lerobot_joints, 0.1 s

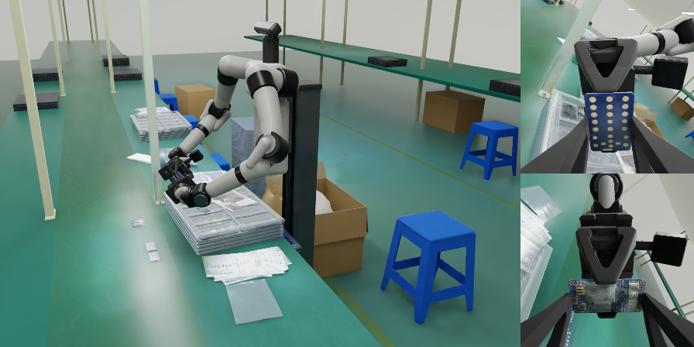R joints -8 44 -40 -90 -36 -58 -3, 385 -8 218, 12 99 -6, 59 -2 81, 59. L joints -14 47 -47 -92 54 0 -70, 386 11 218, -12 -99 5, -81 12 57, 33. Torso joints 680. Base. Camera 648 1680 853, -31 -89 -34, -95 33 0
{"right_j1.pos": -7.9, "right_j2.pos": 43.6, "right_j3.pos": -40.3, "right_j4.pos": -89.7, "right_j5.pos": -35.7, "right_j6.pos": -57.8, "right_j7.pos": -2.9, "right_grip.pos": 66, "left_j1.pos": -13.6, "left_j2.pos": 46.9, "left_j3.pos": -47.1, "left_j4.pos": -91.6, "left_j5.pos": 53.9, "left_j6.pos": -0.4, "left_j7.pos": -69.6, "left_grip.pos": 37, "t1.pos": 680.0, "forward.pos": 0.0, "left.pos": 0.0, "turn_left.pos": 0.0}

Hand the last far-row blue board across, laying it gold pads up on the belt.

{"right_j1.pos": -7.9, "right_j2.pos": 43.6, "right_j3.pos": -40.3, "right_j4.pos": -89.8, "right_j5.pos": -35.7, "right_j6.pos": -57.9, "right_j7.pos": -2.9, "right_grip.pos": 80, "left_j1.pos": -13.6, "left_j2.pos": 46.9, "left_j3.pos": -47.1, "left_j4.pos": -91.6, "left_j5.pos": 53.9, "left_j6.pos": -0.4, "left_j7.pos": -69.6, "left_grip.pos": 32, "t1.pos": 680.0, "forward.pos": -0.2, "left.pos": -0.2, "turn_left.pos": 0.0}
